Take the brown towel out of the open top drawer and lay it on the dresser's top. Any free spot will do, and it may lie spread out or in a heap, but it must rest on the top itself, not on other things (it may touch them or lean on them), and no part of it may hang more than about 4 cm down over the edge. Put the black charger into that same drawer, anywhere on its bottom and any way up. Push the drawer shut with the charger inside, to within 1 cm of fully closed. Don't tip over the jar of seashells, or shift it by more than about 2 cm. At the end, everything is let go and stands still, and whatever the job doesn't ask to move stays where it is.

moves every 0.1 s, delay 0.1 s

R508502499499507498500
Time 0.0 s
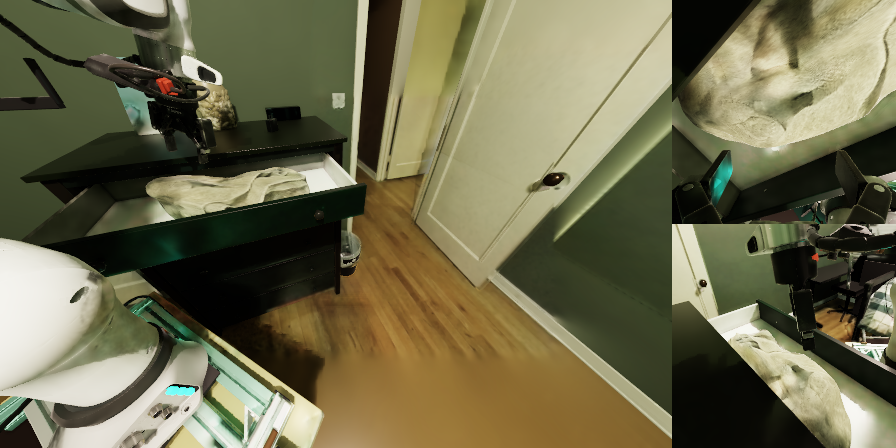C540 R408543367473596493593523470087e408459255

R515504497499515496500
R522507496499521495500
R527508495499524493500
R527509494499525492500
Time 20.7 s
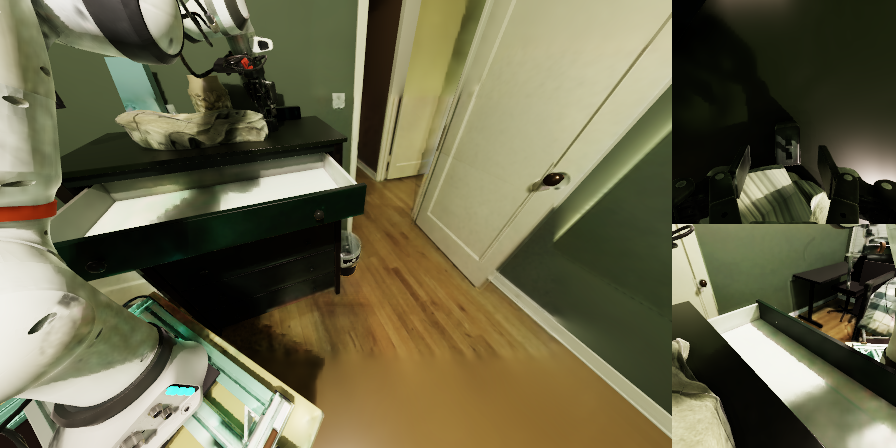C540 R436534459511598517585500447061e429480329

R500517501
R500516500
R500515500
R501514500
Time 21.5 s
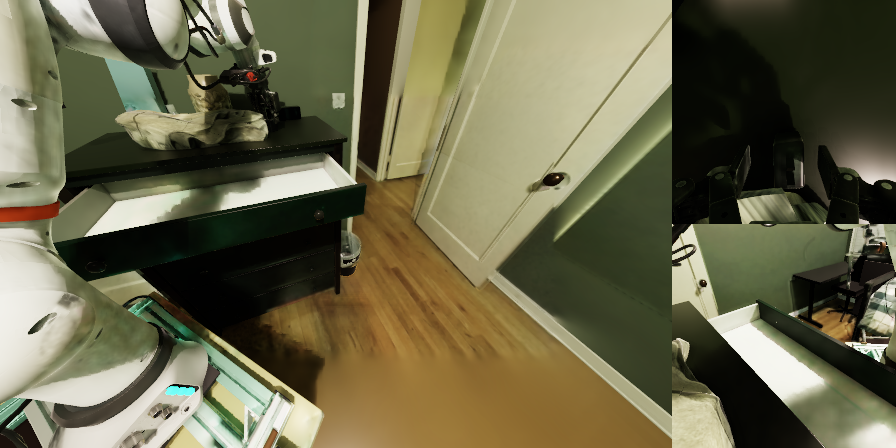C540 R437541461511598517585500448061e430481330

R499505499
R499504498
R499504498
R499504498
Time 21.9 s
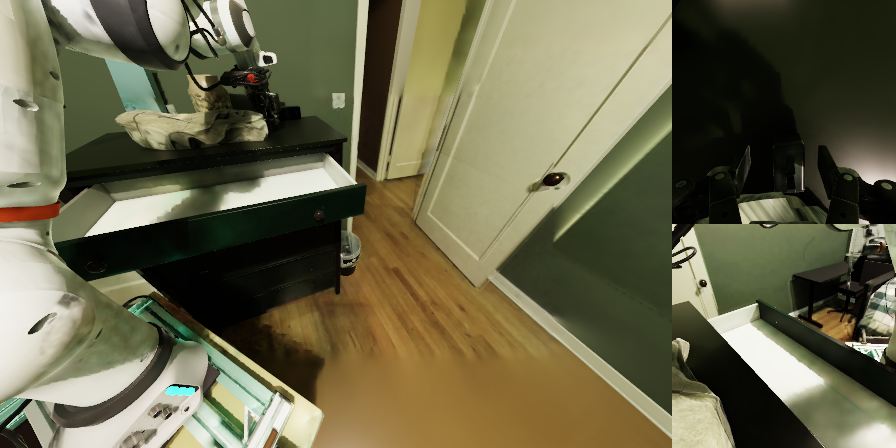C540 R437542461511598517585500448061e430481330

R499504498
R500502498
R501500498
R501499498
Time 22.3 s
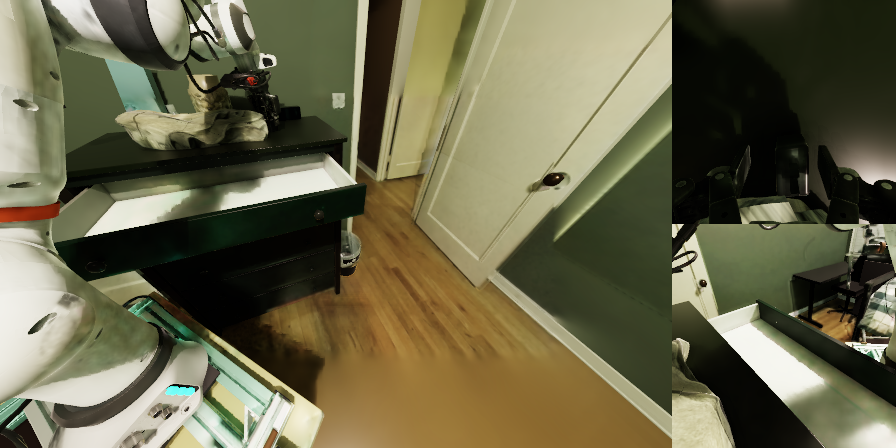C540 R436543461511598517585500447061e430481330

R501498498
R501498497
R501498497
R500498498
hold
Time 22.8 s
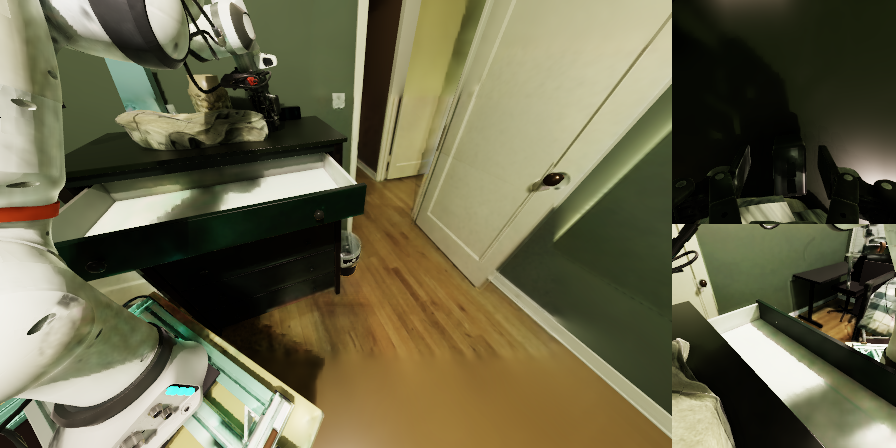C540 R437543461511598517585500447061e430481329

hold
hold
hold
hold
R499500500500500500460
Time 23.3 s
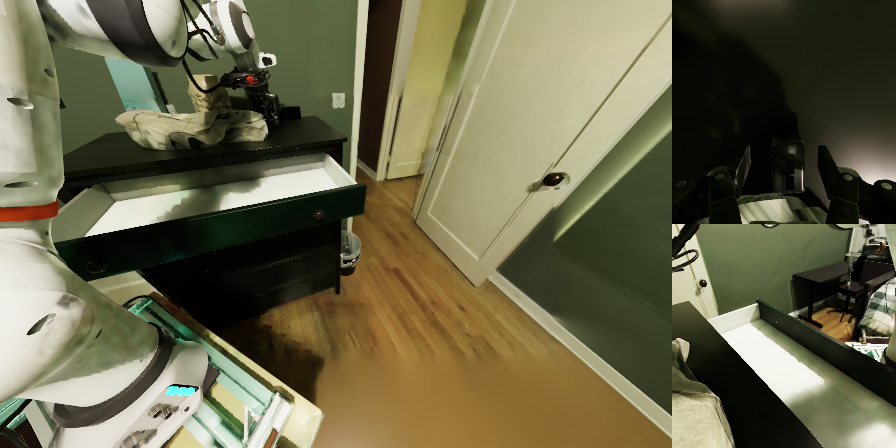C540 R437543460511598517585500447061e430480329

R499500500500500500460
R500500500500500500460
R500500500500500500460
R500500500500500500460
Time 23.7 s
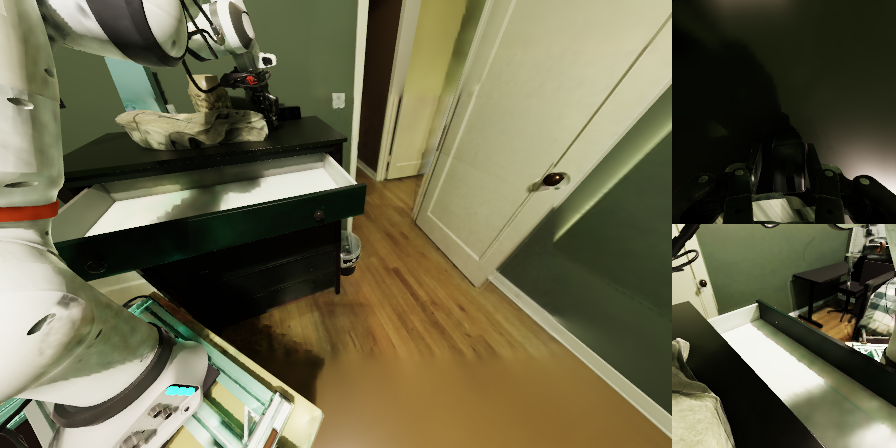C540 R437543460511598517585500447036e430480329

R500500500500500500469
R500500500500500500475
R500500500500500500475
R500500500500500500475
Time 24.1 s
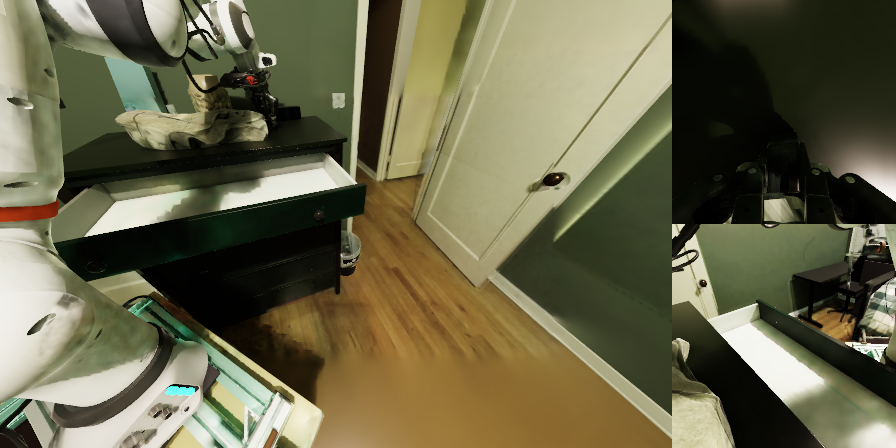C540 R437543460511598517585500447026e430480329

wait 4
R506479497
R513457494
R517453482500495501490
R518457469499489501490
R514470464498487502490
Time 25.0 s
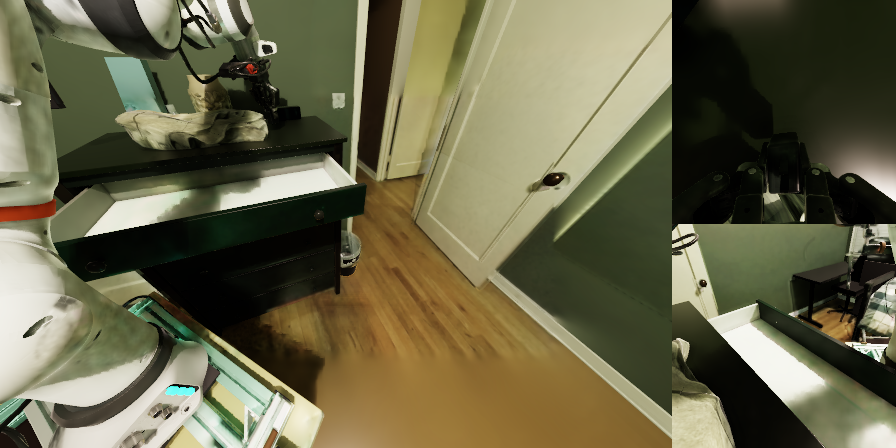C540 R441534459512597520585500448026e430478326

R512487455497485501490
R509498450497484501490
R509504448498482501490
R506504459499486500490
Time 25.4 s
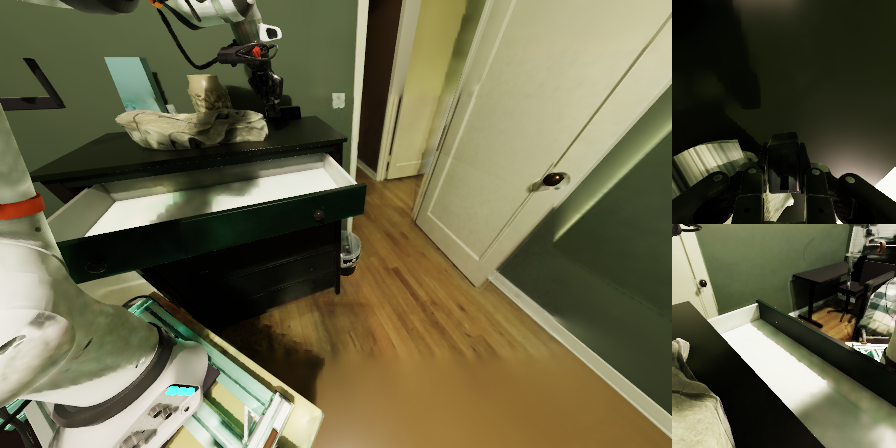C540 R446529447508598519592500462026e430470315

R507503458499487500490
R507502456500485500490
R508502452501483501490
R507500462501487501490
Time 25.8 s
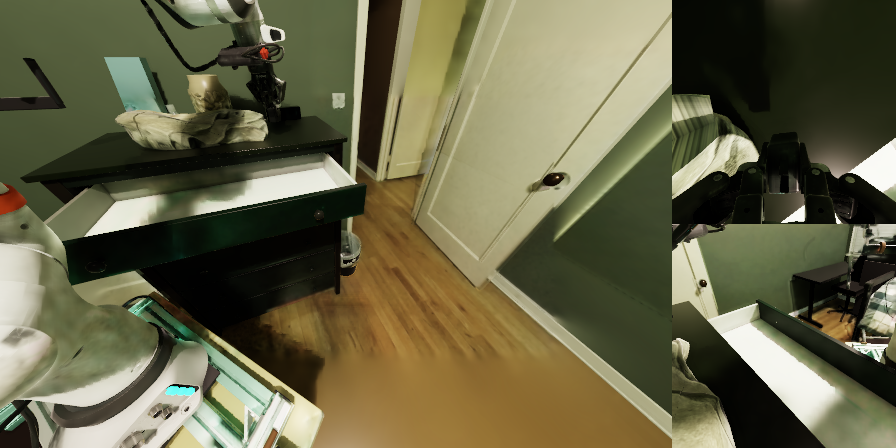C540 R448530437506598519596500472026e427464306

R507499460501487500490
R506499459502486500490
R507500455502484500490
R507498465502488500490
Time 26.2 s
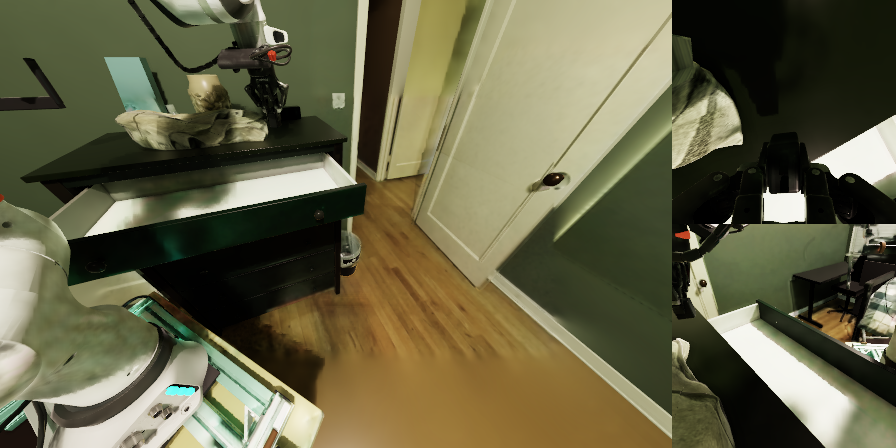C540 R451532425503598518599500485026e422460296

R506499463502487500490
R503501462503485501490
R503503458503483501490
R502500468503486500490
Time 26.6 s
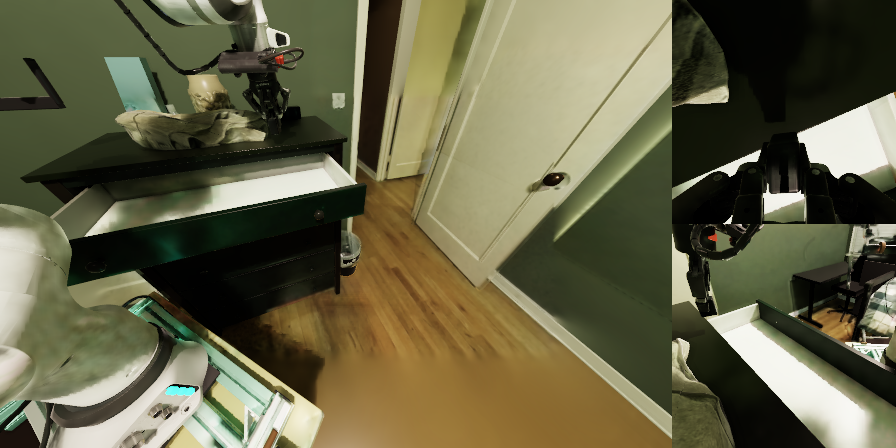C540 R453534413501598518600500497026e415458288

R500501467503486500490
R497503465503484500490
R495507461504482501490
R496503471504486501490
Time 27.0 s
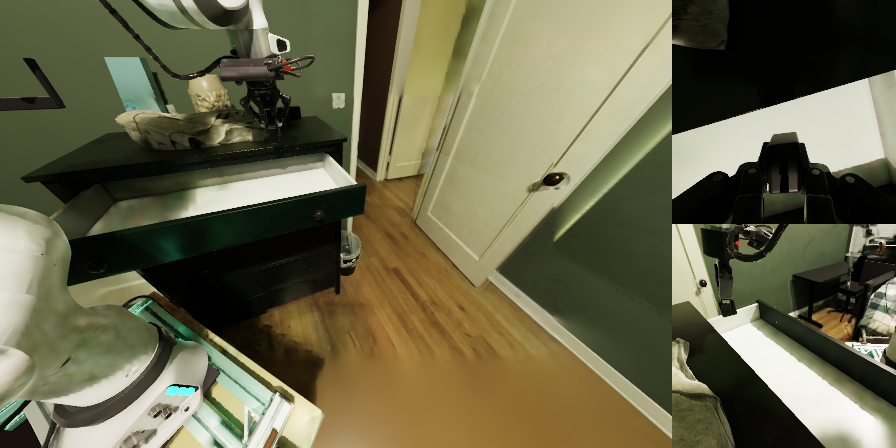C540 R455538401498599517599500510026e409457281

R493507472504485501490
R491511473504483501490
R490515473504481501490
R491522476504485501490
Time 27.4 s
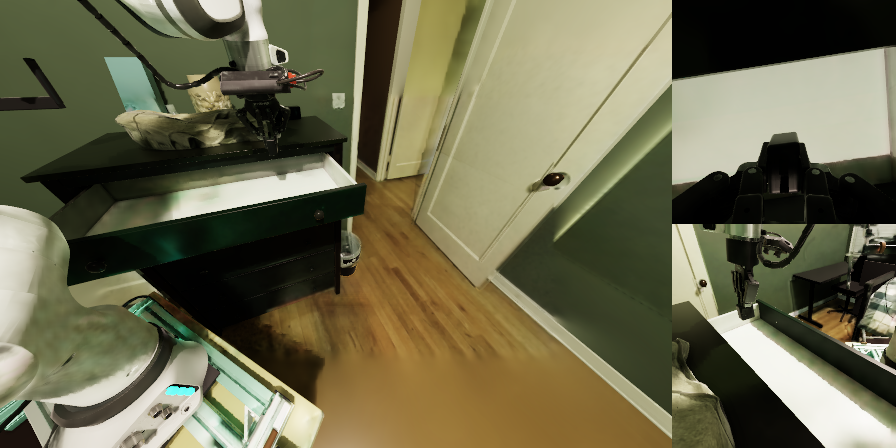C540 R455543391496599516597500524026e405458274

R491528481504488501490
R491532485505491501490
R491536492505493501490
R492537498504495501490
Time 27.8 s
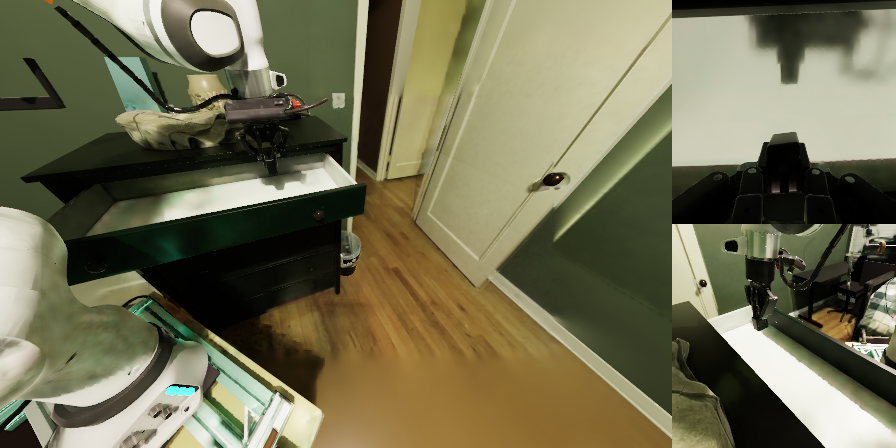C540 R454554382494599516595500533026e402458270

R493535503504496501490
R494525508504497502490
R495522511504497502490
R496519514504497502490
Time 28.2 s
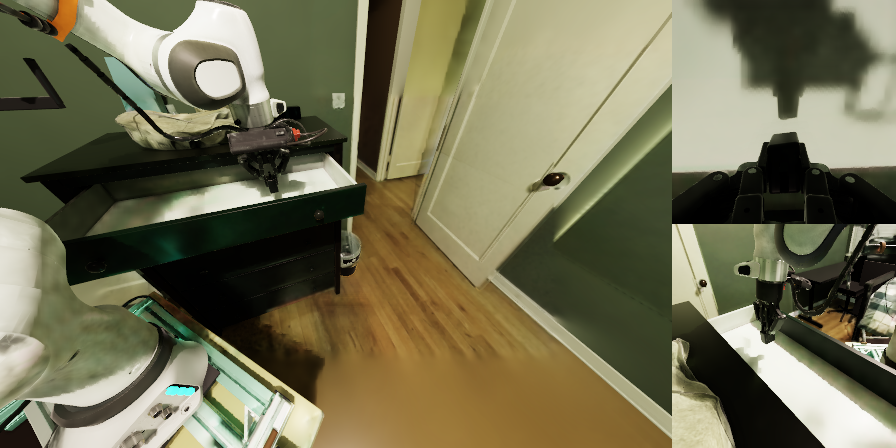C540 R453566379495599516594499534026e403458271

R496517515503497502490
R495515515503497503490
R495511516503497503490
R495508516503497502490
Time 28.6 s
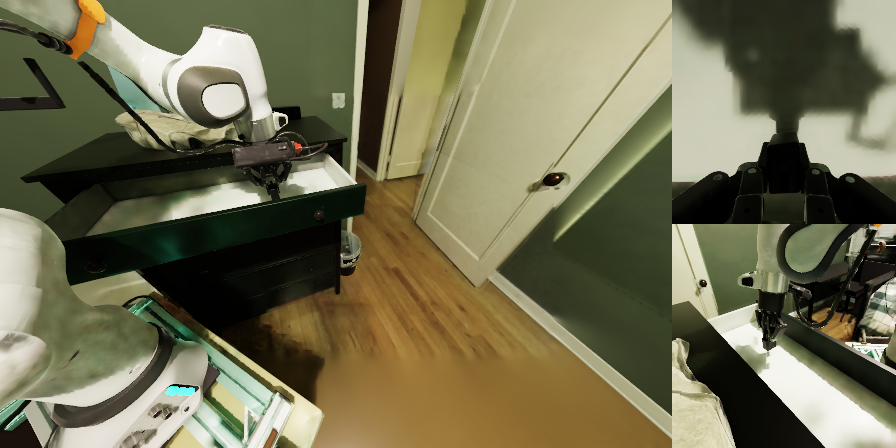C540 R453573378495598517594499533026e405457273

R496506516503497502490
R496505516503497502490
R496505516503497502490
R495506516503497502490
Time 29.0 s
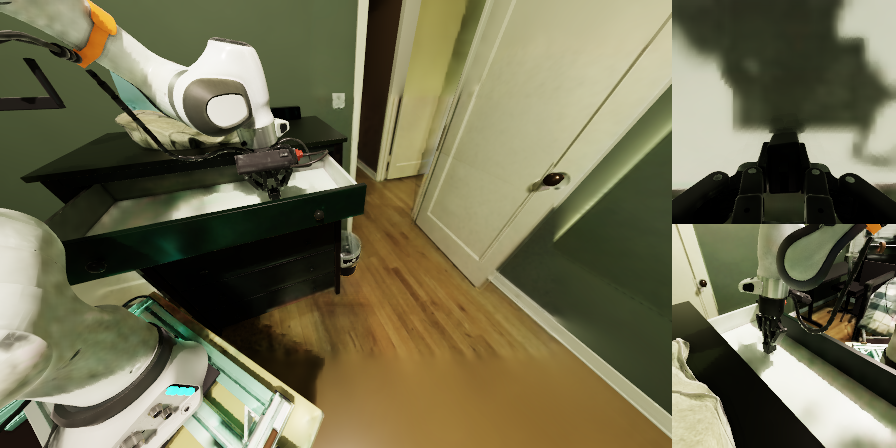C540 R453576378495598517594499534026e407457275

R495503516503497502490
R495500516503497502490
R495499516503497502490
R495499515503497502490
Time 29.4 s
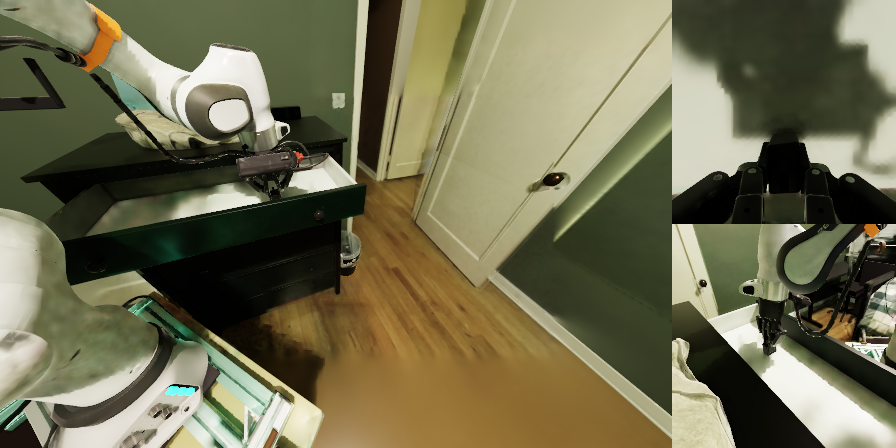C540 R453577378495598517594499534026e408457276

R495499515503497502490
R496499513502498502490
R497499512502498502490
R498499510
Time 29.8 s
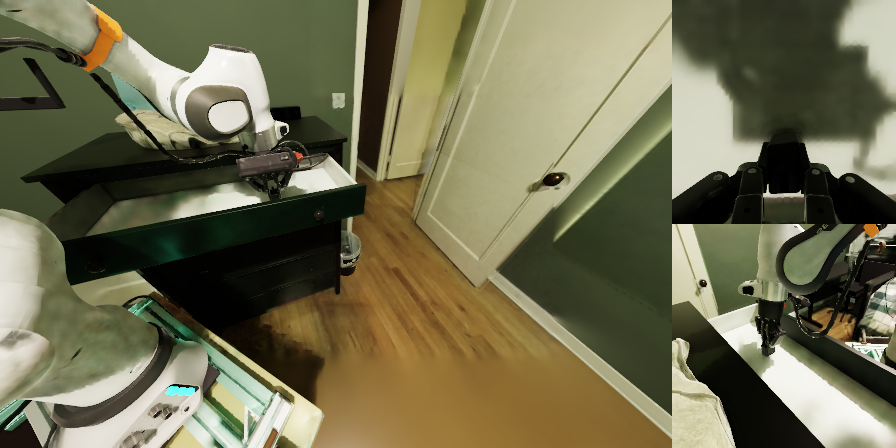C540 R452577380494598518594499535026e408457276

R498499509
R499499508
R500499506
R501499503
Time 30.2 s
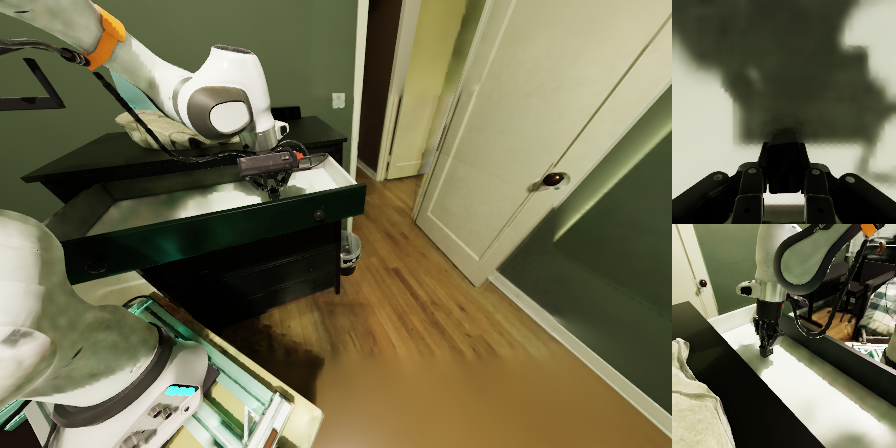C540 R451577382493598519593500536026e409457277

hold
hold
hold
hold
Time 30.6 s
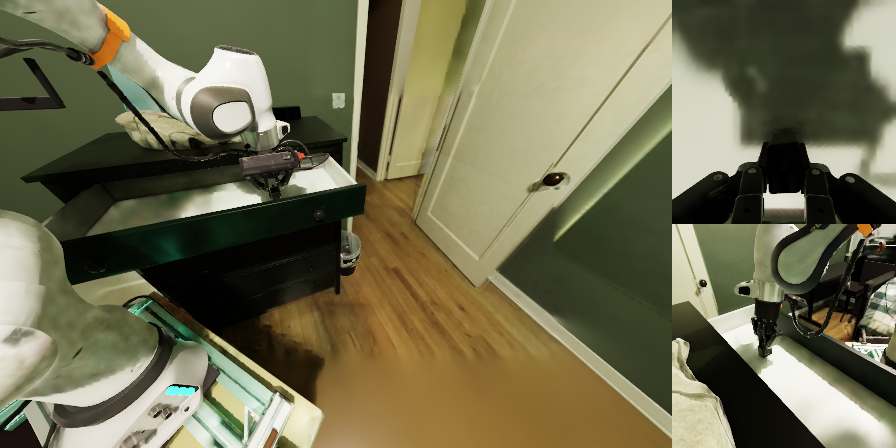C540 R452577382492598520593500536026e410457278

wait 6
R500499498500500500526
R500499498500500500526
R500499499500500500526
R499499499500500500519
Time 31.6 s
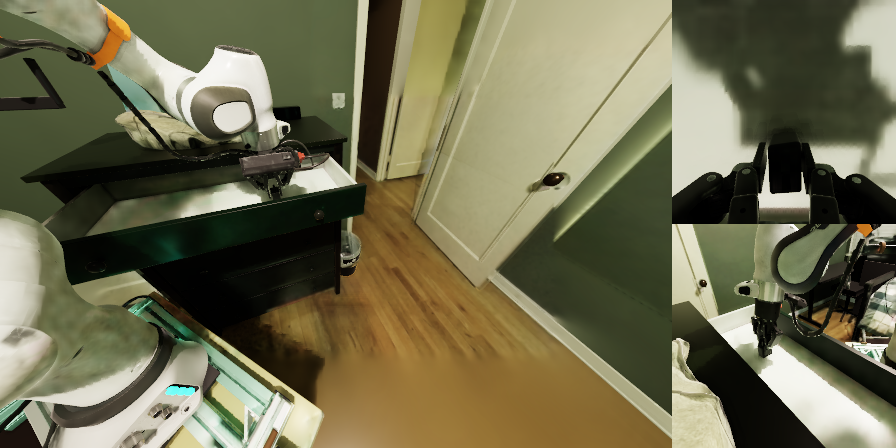C540 R452577382492598520593500536037e410457278

R499499499500500500510
hold
hold
hold
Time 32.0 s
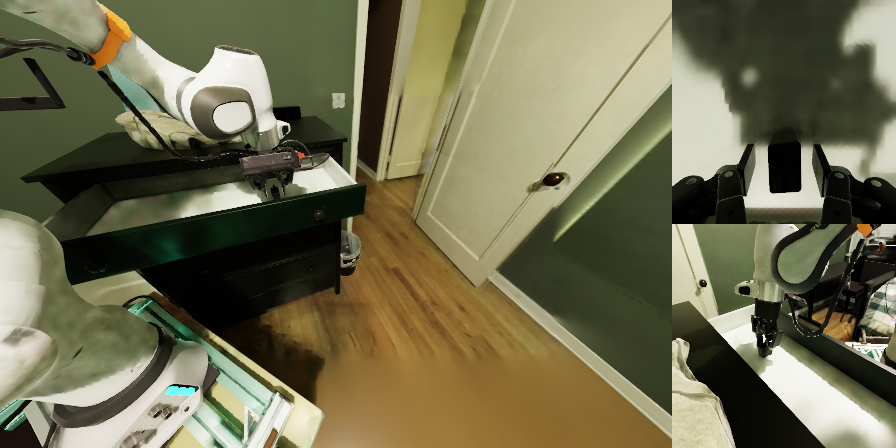C540 R452577382492598520593500536052e410457278

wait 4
R499500498
R500477497
R501453497
R505434490
R509423484500500499500
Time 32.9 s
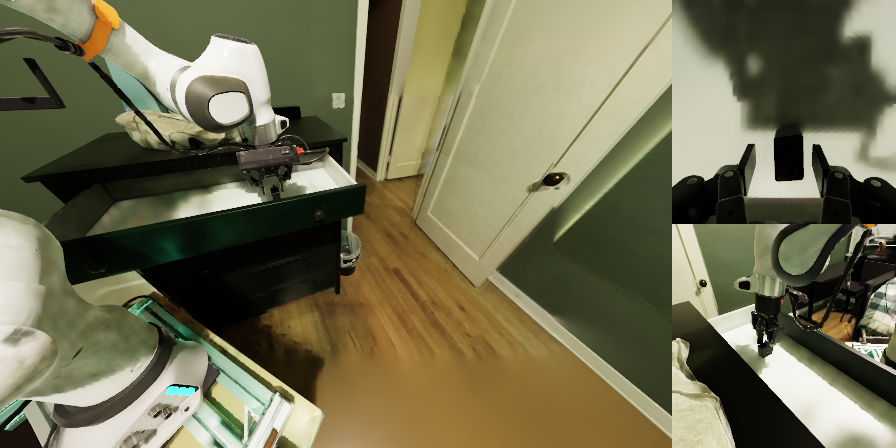C540 R451571381491598519593501536051e407457274

R512440471497500497500
R515460461494500496500
R517479454492500495500
R516491465493501496500
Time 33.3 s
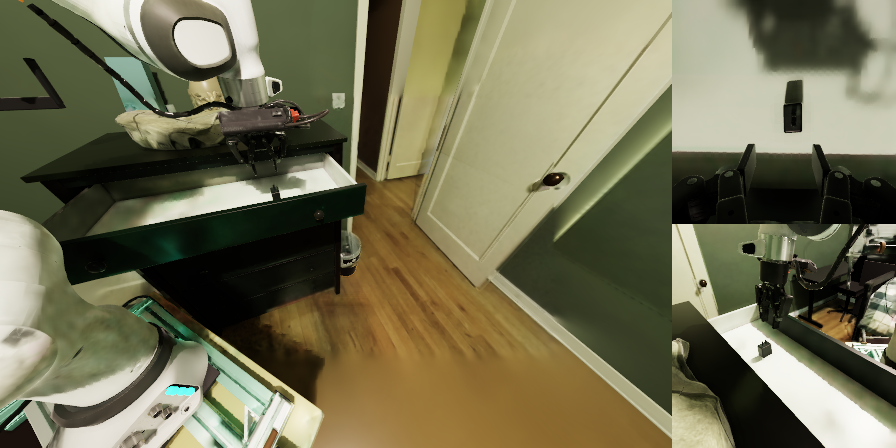C540 R453552372491598517593502537051e399459262

R517499462494501496500
R518502458493501495500
R520503451493501495500
R517501460494501495500
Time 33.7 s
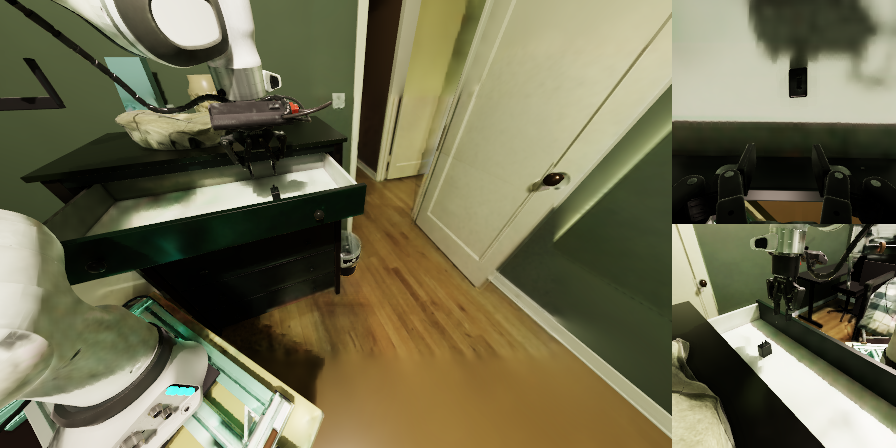C540 R455552363493599512593502537051e395461257

R517500459494500495500
R517500456494500495500
R519501450493500495500
R517501459494501495500
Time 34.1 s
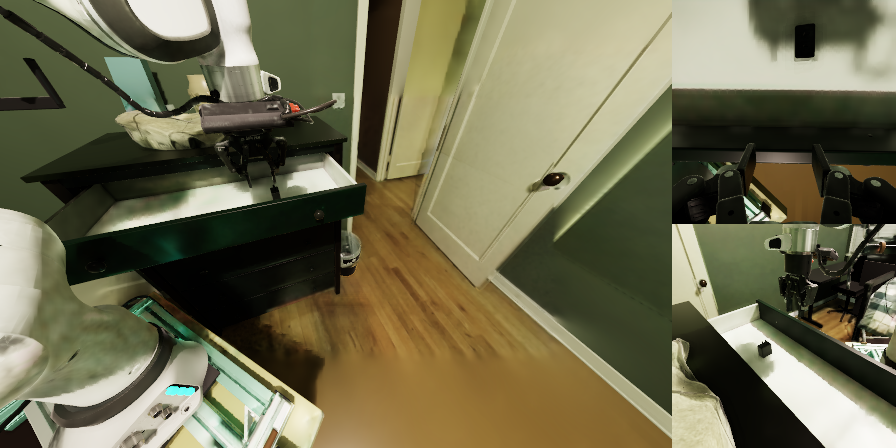C540 R457552352494600508593502537051e391464252

R516511463495501495500
R515522465494501495500
R515530464494501495500
R514538474495501495500
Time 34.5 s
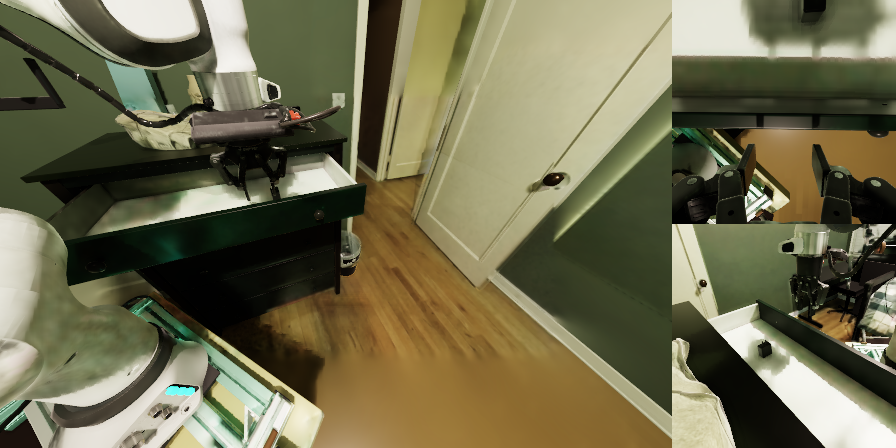C540 R459556341496600503593503536051e387466249

R514543487498500495500
R513547496499500495500
R513537500499500496500
R508533512499500496500
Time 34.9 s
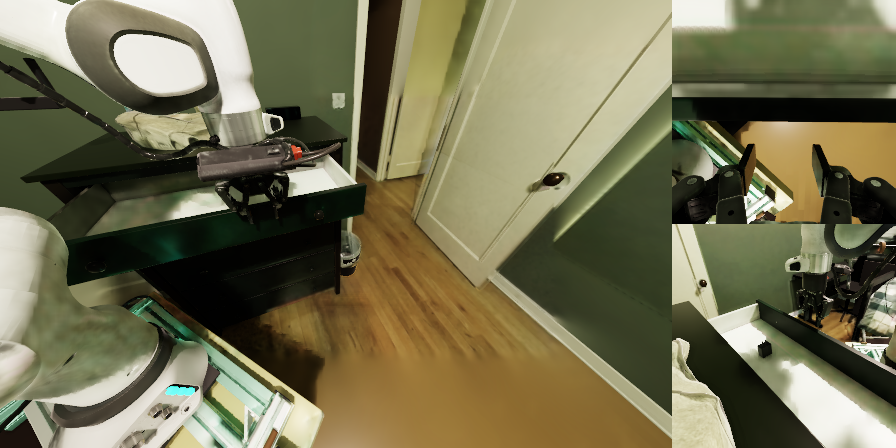C540 R460569336497600501593503536051e387466249

R504530524499500496500
R499523534499500497500
R495518540
R492512547
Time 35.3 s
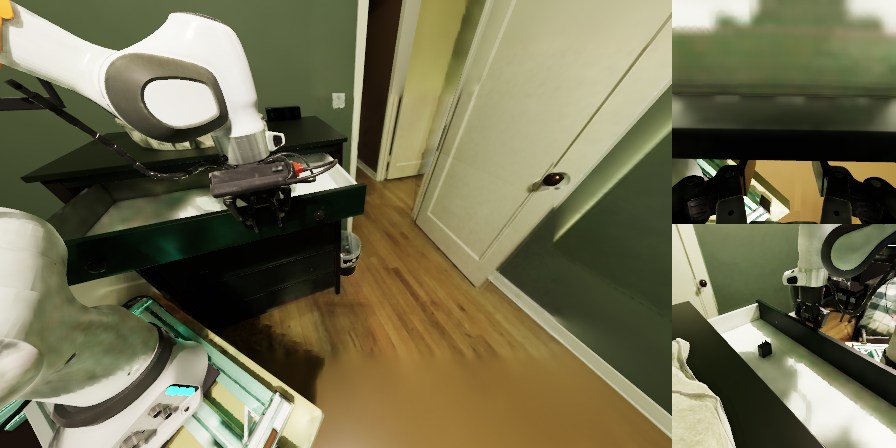C540 R459575340499600500593501537051e390463253

R491506554
R492504551
R490504556
R488505559
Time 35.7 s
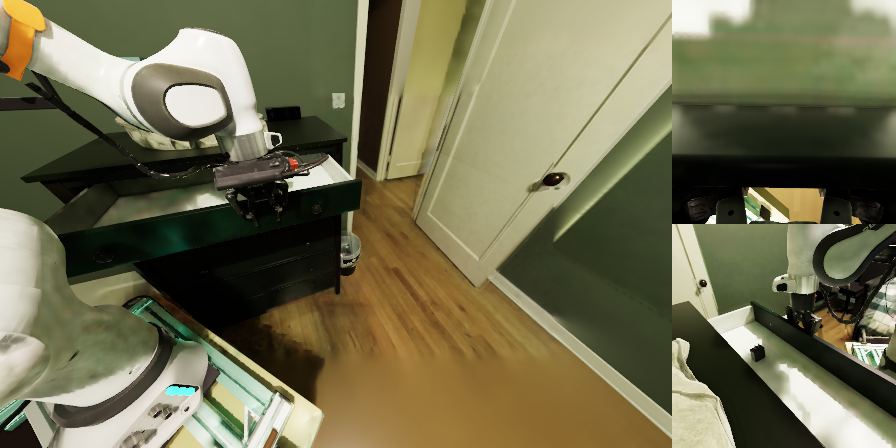C540 R455576348500600499593501537051e395461259

R489505557
R487506561507502502500
R486506565512502504500
R487506560514502505500
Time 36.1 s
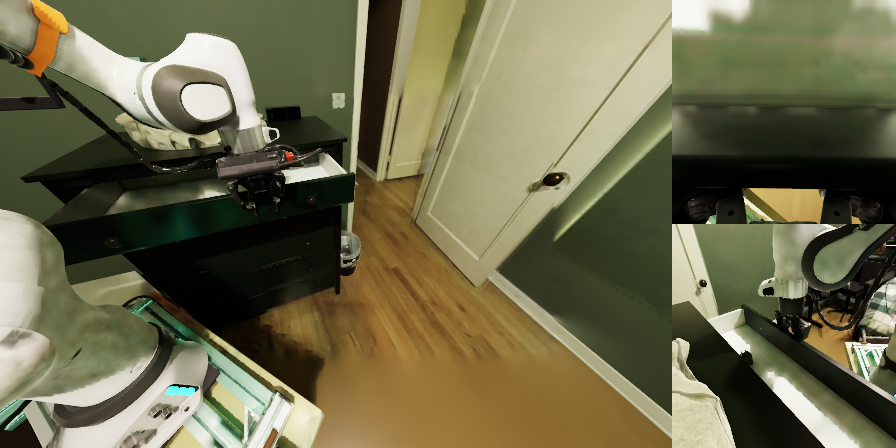C540 R451577360499600501593500537051e400459265

R487506560515501506500
R487505560516501506500
R488505556514500506500
R488505558515501506500
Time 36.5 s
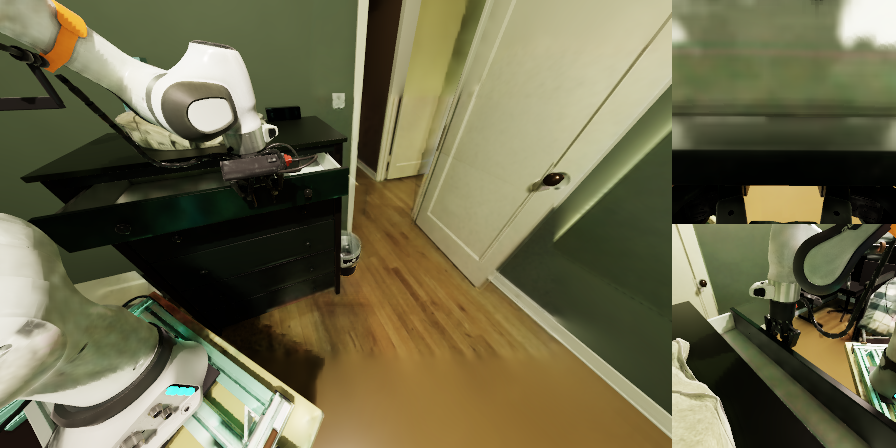C540 R446577373494599516593500536051e404458269

R487505561516501506500
R488505557515501505500
R488505559515500505500
R488505559515500505500
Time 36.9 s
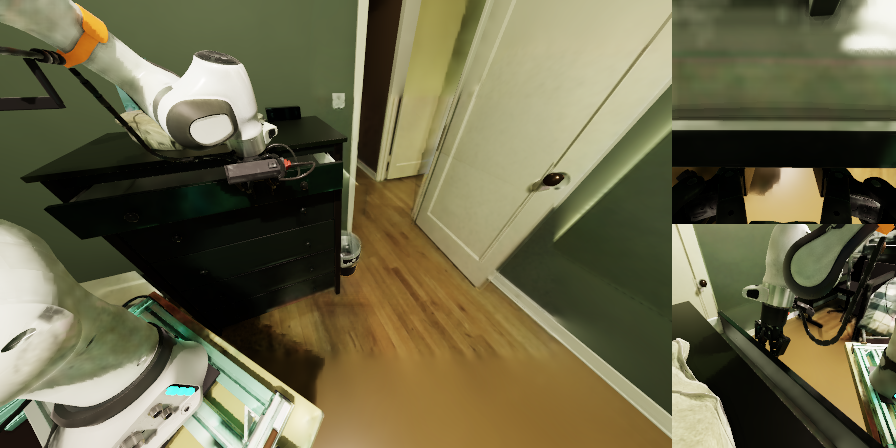C540 R441578385488594530593501536051e409457274

R489505557514501505500
R491505553510501503500
R493504547506501501500
R495504542
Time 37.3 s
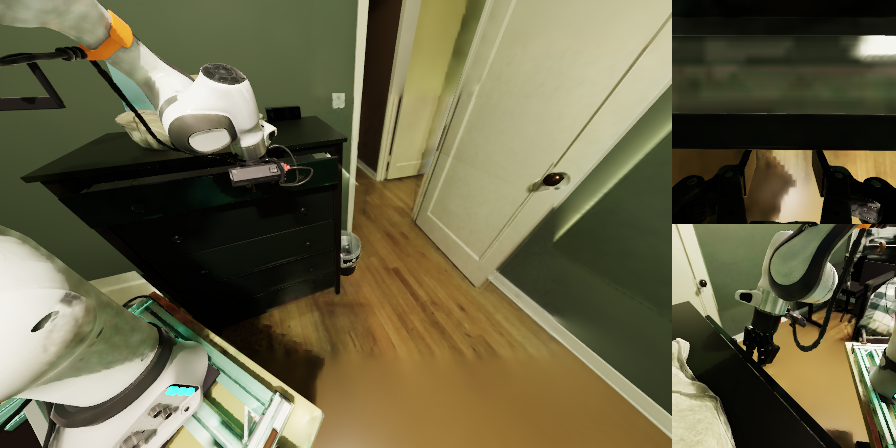C540 R437578396483589542593501537051e413457280

R498504534
R499504531
R500504528
R500504528
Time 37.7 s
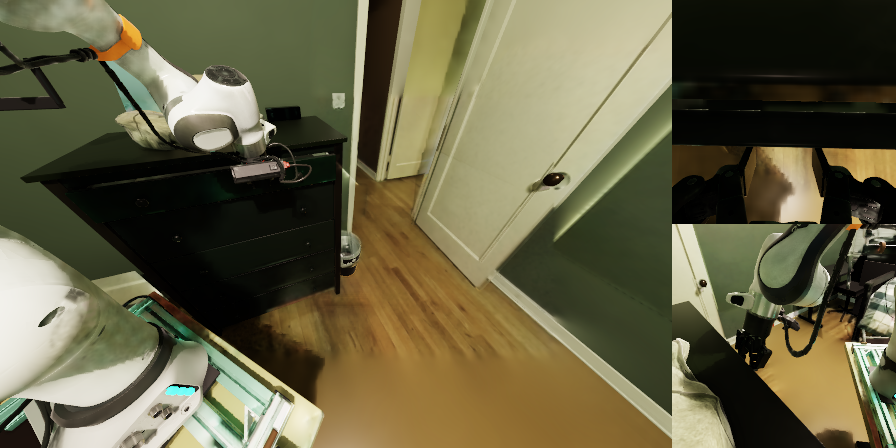C540 R435578401482588543593501538051e414458284

R500504528
R499504528
R499504528
R500504527
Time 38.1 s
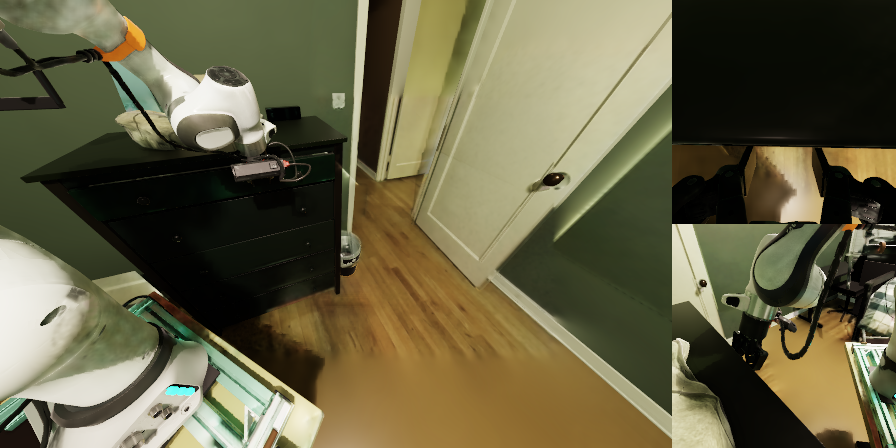C540 R434578404481588543593501537051e415458286

R501504524
R502504521
R503504519
R503504518
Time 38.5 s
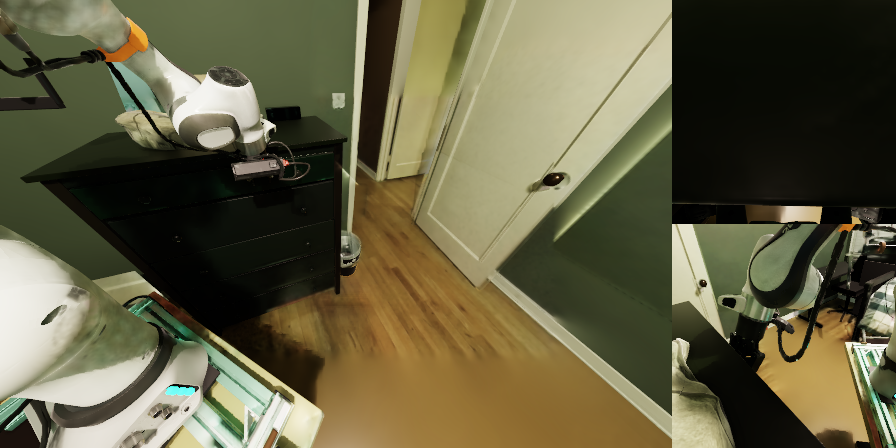C540 R434578406481588543593501537051e416458288

R502504516
R502504512
R500501510
R500500500500500500500
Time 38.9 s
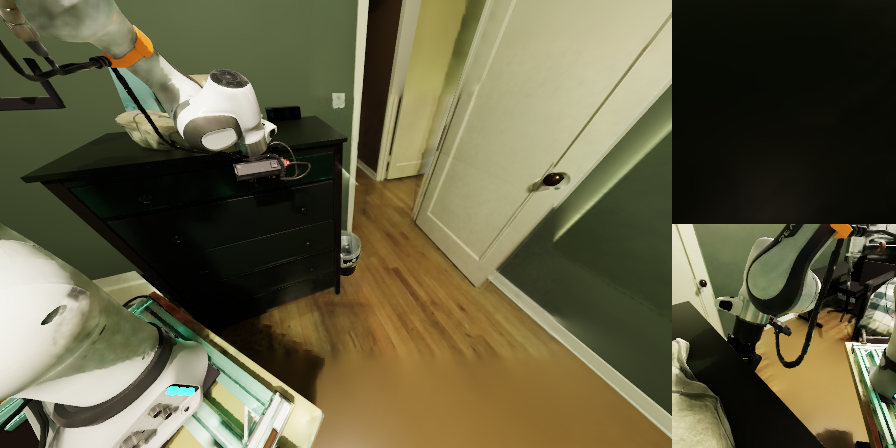C540 R434579408483589543593500537051e416459290

R500500500
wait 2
R507486482496500499536
R513473464493500498536
R519460446490501497534
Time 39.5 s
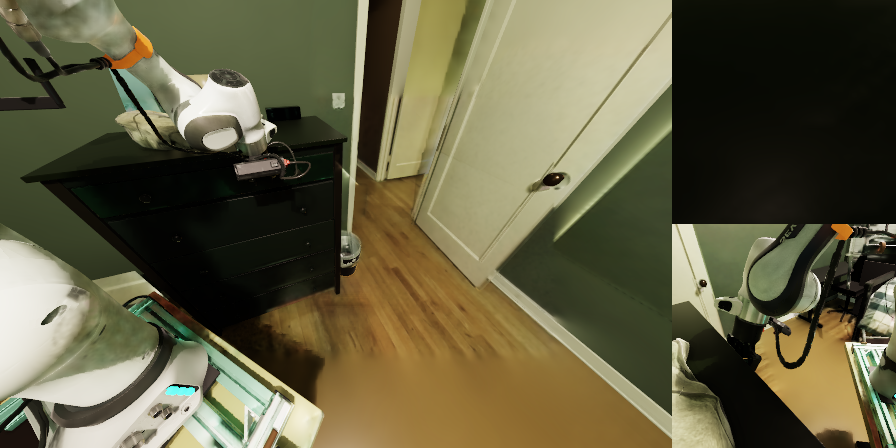C540 R435579408484589542593499537057e416458289

R524451430488501497526
R518462437490502498517
R510478449493502499509
R502494462496501500500
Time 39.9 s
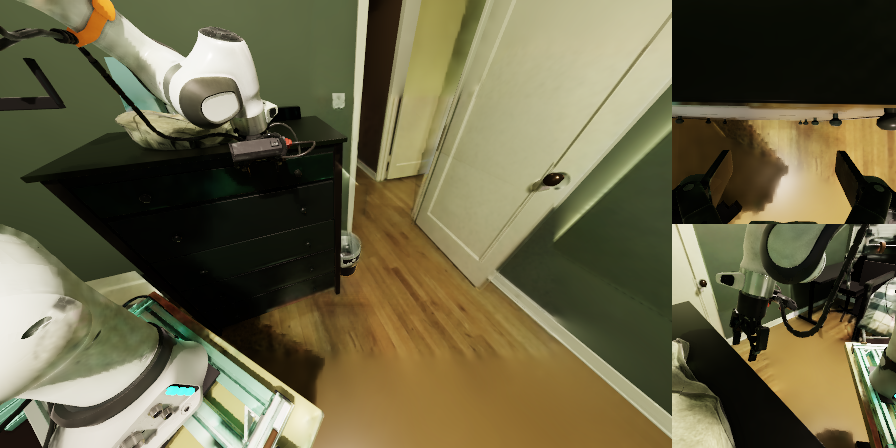C540 R441566398487593535593499537087e412457277

R499504471496501500500
R500507475496500501500
R501506478496500501500
R501502481
